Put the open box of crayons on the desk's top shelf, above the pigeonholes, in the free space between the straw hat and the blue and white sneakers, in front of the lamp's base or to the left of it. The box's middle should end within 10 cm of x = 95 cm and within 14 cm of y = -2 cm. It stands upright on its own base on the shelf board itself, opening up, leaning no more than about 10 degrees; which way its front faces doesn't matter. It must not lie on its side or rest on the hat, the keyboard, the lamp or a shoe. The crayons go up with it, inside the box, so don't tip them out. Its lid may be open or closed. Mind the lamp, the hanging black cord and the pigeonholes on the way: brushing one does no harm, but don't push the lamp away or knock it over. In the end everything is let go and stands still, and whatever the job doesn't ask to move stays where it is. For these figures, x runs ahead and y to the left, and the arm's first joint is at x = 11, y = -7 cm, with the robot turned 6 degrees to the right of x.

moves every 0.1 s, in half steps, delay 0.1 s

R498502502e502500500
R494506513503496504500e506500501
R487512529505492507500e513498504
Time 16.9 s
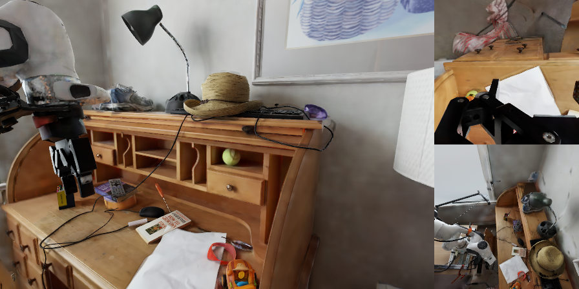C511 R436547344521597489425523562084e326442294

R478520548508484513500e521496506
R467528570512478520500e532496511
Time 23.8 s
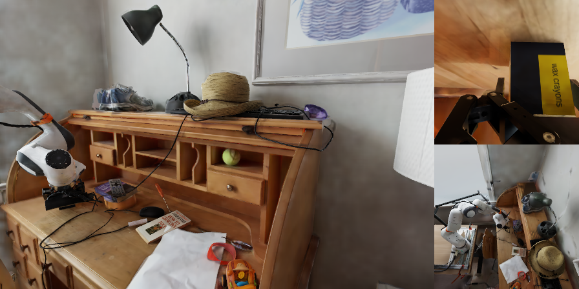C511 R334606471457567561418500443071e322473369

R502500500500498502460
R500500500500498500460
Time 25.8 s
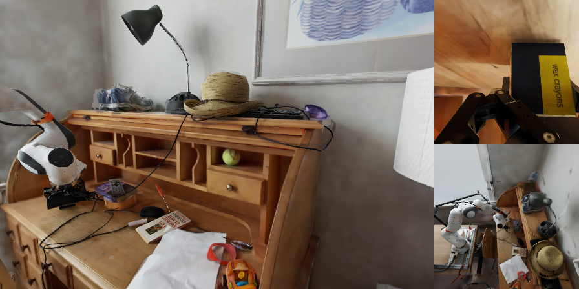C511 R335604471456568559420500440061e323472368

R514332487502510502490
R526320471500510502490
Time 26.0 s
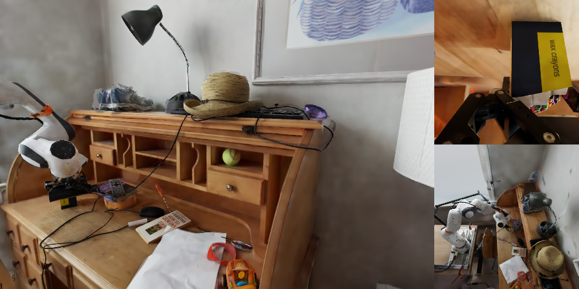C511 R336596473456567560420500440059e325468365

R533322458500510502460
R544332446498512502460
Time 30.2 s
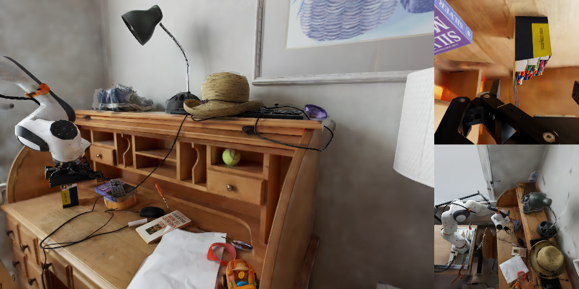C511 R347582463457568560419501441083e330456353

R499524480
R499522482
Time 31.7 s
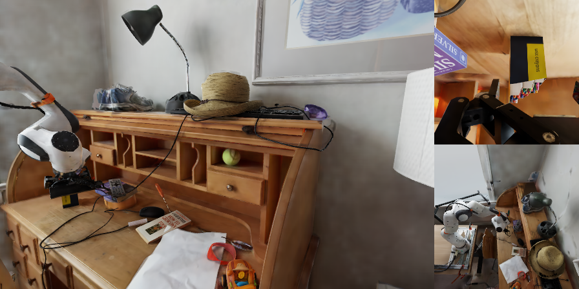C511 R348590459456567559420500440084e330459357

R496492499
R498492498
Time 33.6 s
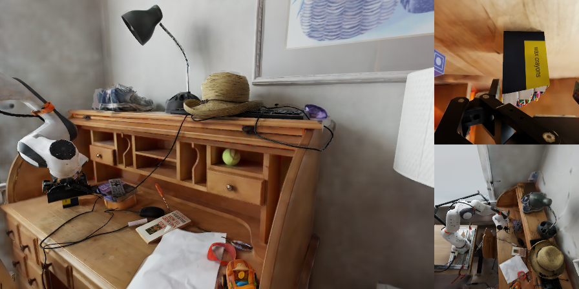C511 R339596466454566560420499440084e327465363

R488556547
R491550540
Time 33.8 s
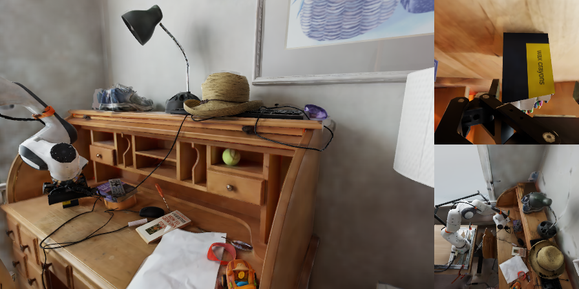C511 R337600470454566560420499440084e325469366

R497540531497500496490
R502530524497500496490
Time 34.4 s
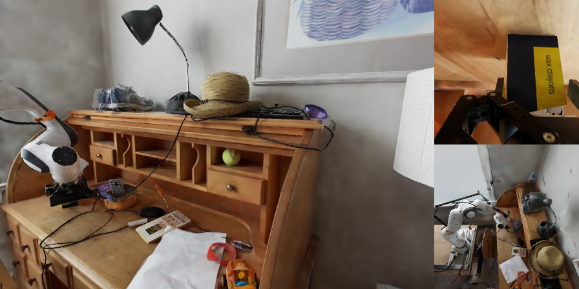C511 R336603473454566560420500439074e324472369

R504522511
R504518510
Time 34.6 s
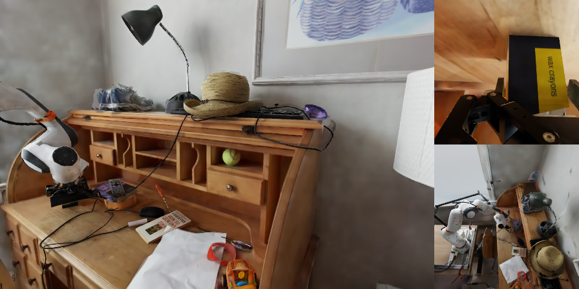C511 R336604473454566560421500439073e324473369

R503510506
R501502504
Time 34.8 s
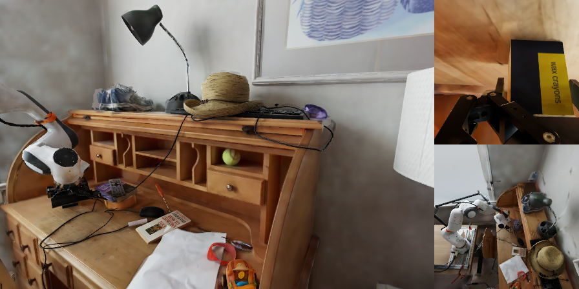C511 R336605474455567559420500440073e324474370

R500496502500500500460
R500494500500500502460
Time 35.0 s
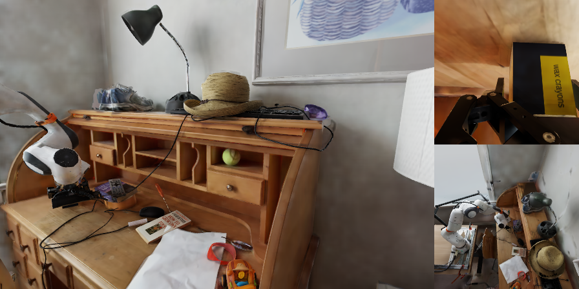C511 R336606475456567559420500440072e323475371

R500496498500500502460
R499496496500500500460
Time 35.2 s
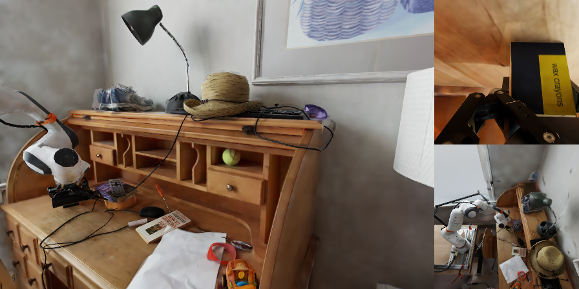C511 R336606475456567559420500440061e323475371

R499496496500498500460
R499496496500498500460
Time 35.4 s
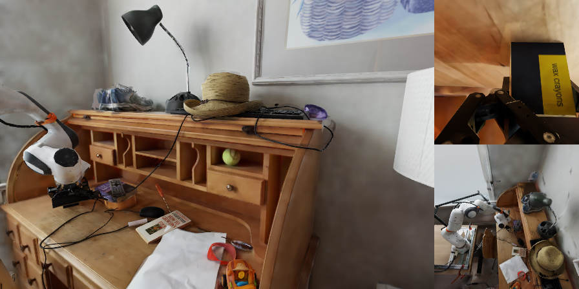C511 R336606475456567559420500440061e323475371

R499496496
R499496496
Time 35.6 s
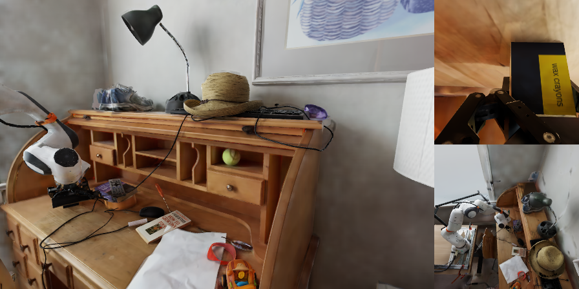C511 R336606475456567559420500440061e323475371

R499496496
R499496496
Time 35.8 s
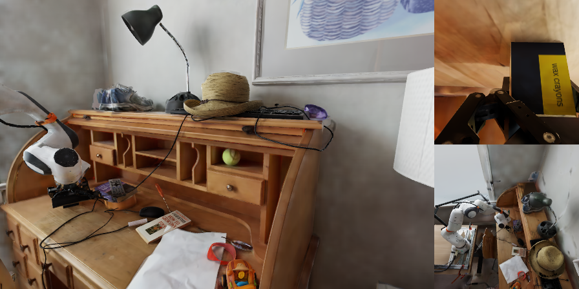C511 R336606475456567559420500440061e323475371

R499496496
R499496496
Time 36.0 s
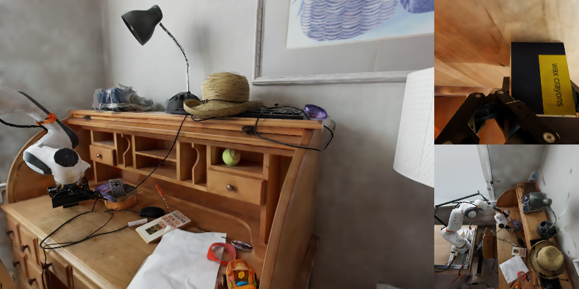C511 R336606475456567559420500440061e323475371

R499496496
R499496496
R499496496
R499496496
R499496496
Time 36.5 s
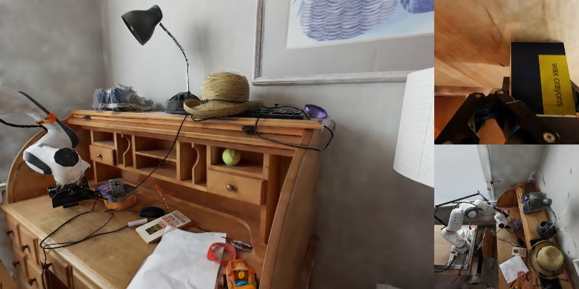C511 R336606475455567559420500440061e323475371

R499498496
R499498496
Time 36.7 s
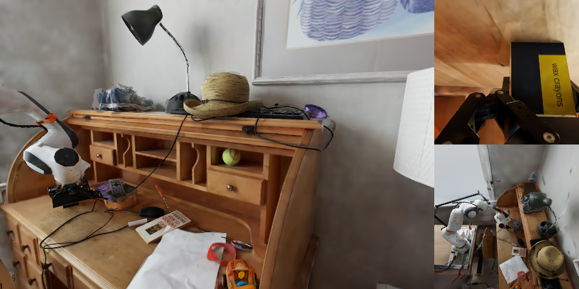C511 R336606475455567559420500440061e323475371

hold
hold
hold
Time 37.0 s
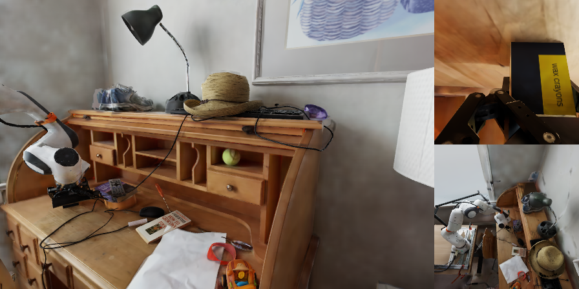C511 R336606474455567559420500440061e323475371

hold
hold
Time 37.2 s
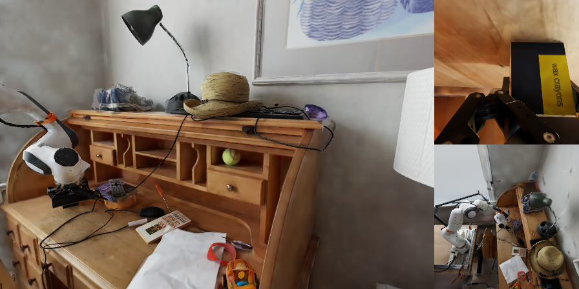C511 R336606474455568559420500440061e324474370

R498498502
R498478502
R498460502
R500428502
R500404500500504502490
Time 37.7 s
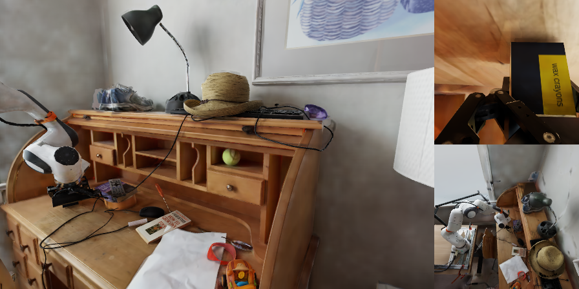C511 R336604474455567559421500439061e324473370

R507376495500508502490
R512358490498510500490
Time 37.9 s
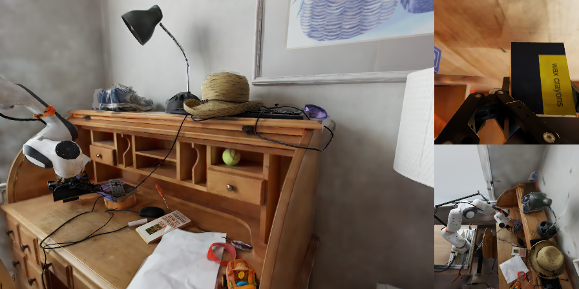C511 R337597475454566559421500438061e325469367

R525346480498512498490
R534340474498514498490
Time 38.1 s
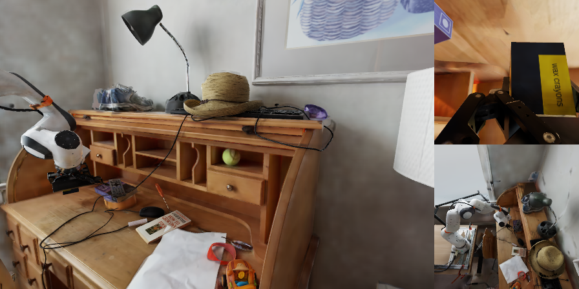C511 R338587475455566560421500439061e326464362

R549344465498514500490
R560348459498516500490
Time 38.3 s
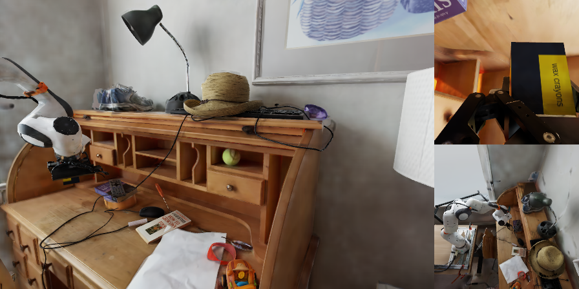C511 R341576473456567560419500441061e329458355

R570354456498516500490
R573358455500518500490
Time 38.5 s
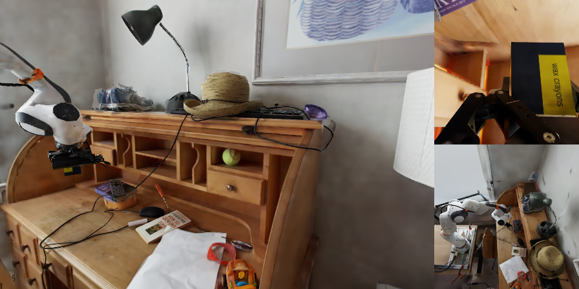C511 R347565470457567561418500443061e332452347

R573358455500520502490
R572356457500522502490
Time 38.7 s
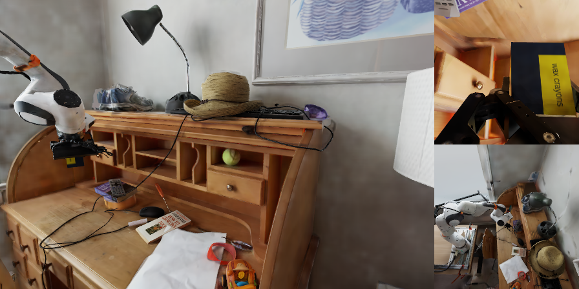C511 R353555467459567562416500445061e336448339

R572354459502524502490
R573352463502526502490
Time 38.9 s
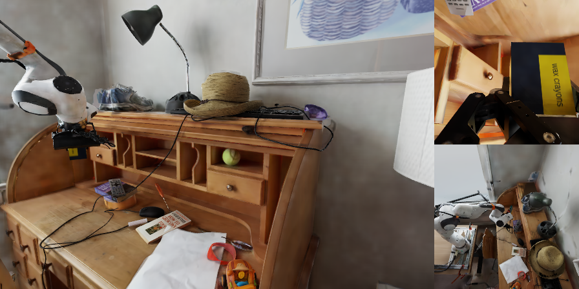C511 R359546463462568563414499449061e341445330

R575350465504530501490
R579348464504532501490
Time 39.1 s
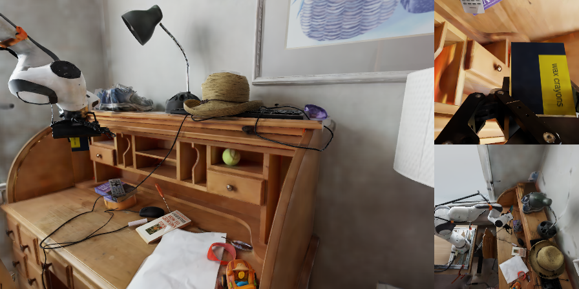C511 R365536460465568564412499453061e345443322

R581346466504534501490
R581344466506534501490
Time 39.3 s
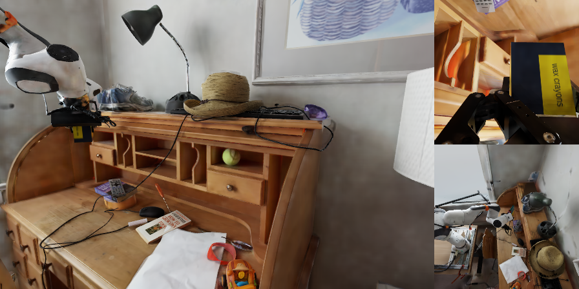C511 R371527456470569566409499459061e349442313

R584344471506538501490
R587346475506540499490
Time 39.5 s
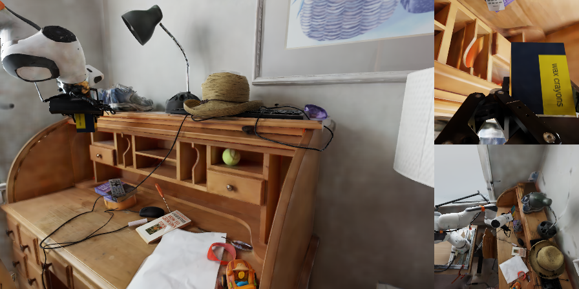C511 R378517453474569568406499466061e350442305

R596358492504546499490
R607364508504550499490
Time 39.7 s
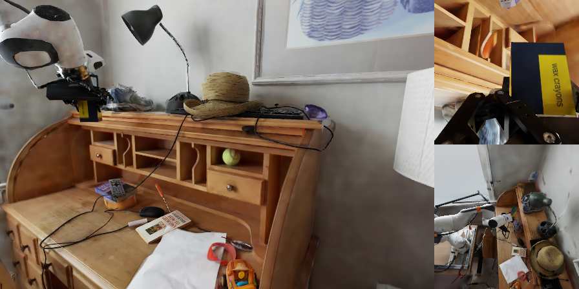C511 R384507449481568570403499474061e350442298

R606394537504550501490
R603422557502546500490
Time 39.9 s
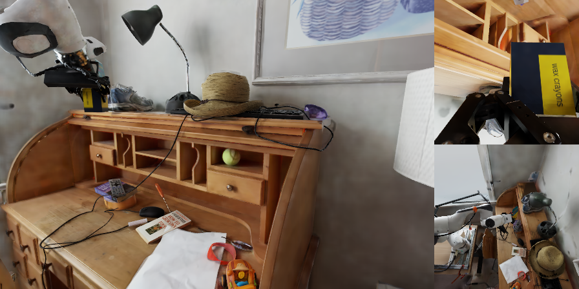C511 R392498447489568573401499485061e348442295

R598446575502544500490
R580466576502534498490
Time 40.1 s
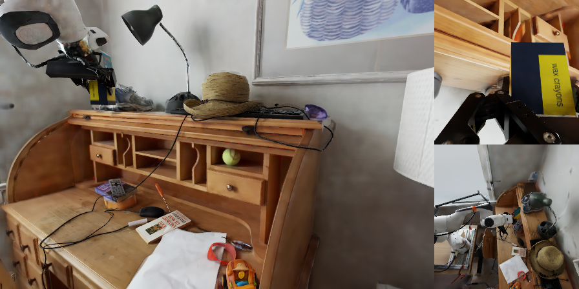C511 R398493447495567574400498495061e347442296

R576482590502532498490
R578492600501534496490
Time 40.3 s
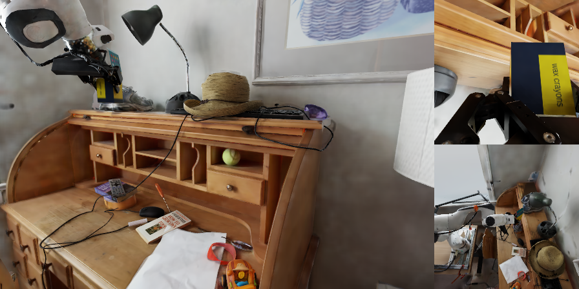C511 R403492450500568573400498502061e346441300

R586496609501536496490
R572494599503530495490
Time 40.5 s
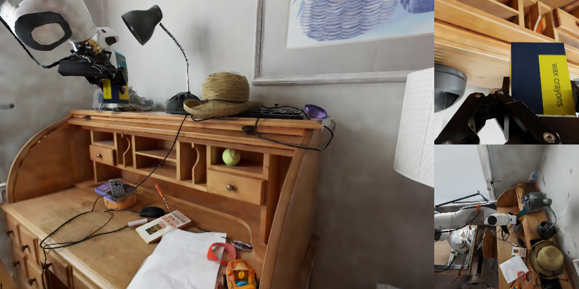C511 R408492453505568573400498509061e346441305

R570502604503528495490
R568504604503528495490
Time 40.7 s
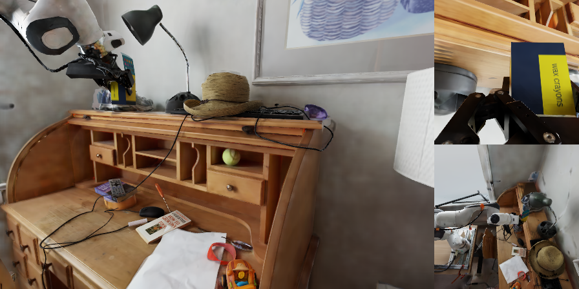C511 R412494458510569572401498515061e346441311

R566506602503526495490
R552500591505522495490
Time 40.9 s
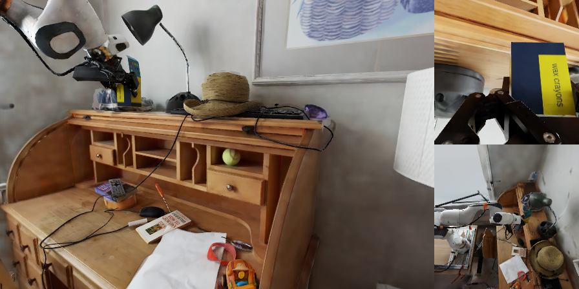C511 R416495462513569571402498521061e347442317

R547498585505516495490
R542496578505512495490
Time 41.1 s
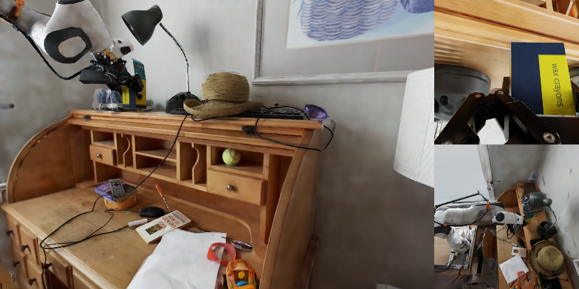C511 R419497466517569570403499524061e347443322

R539494574506510497490
R534492571508510499490
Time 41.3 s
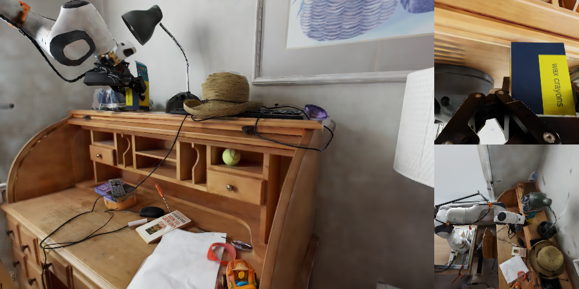C511 R421498468518570569403500526061e347444326

R530492568508508499490
R521490561508508499490
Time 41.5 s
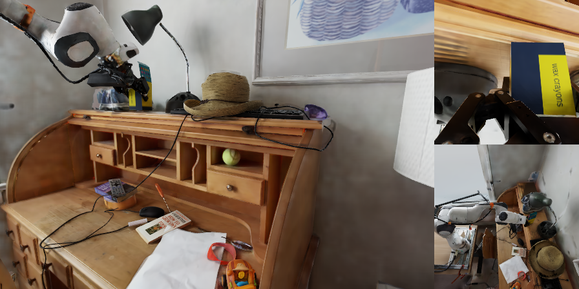C511 R423499470519570569404500527061e347444328

R518490558508506499490
R518490558508506499490
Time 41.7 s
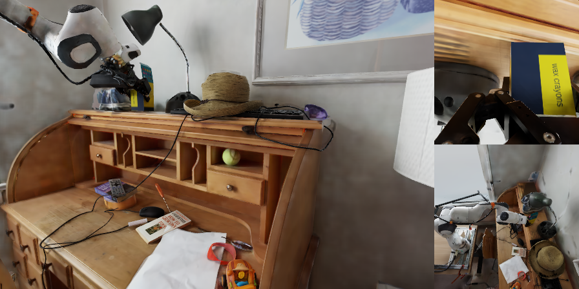C511 R424499471520570569404500528061e347445330

R520490557508504501490
R520492559508504499490
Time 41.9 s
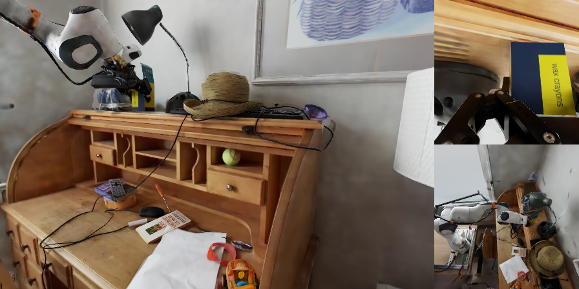C511 R425499472520570569404500528061e347445331

R518492556508502499490
R511492553506502499490
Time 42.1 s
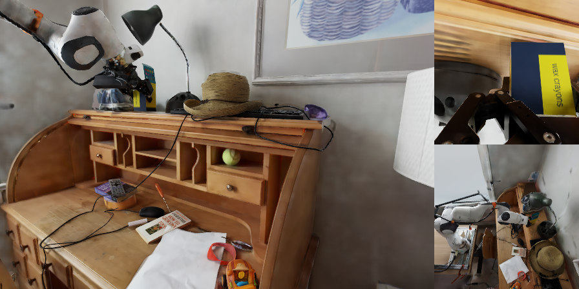C511 R426500473521569569404500529061e348446333

R508490547506502499490
R503488544506500499490
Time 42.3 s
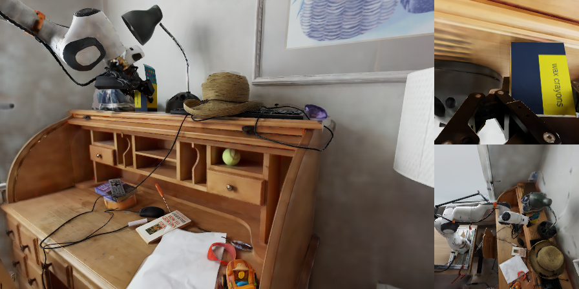C511 R427500474521569569404500530061e348446334

R503488542506500499490
R503488542506500499490
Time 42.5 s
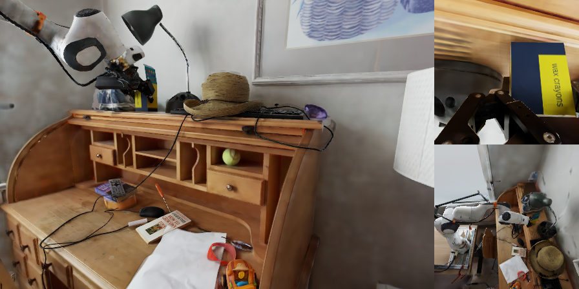C511 R427500474521569569404500530061e348447334

R502490538
R503490530
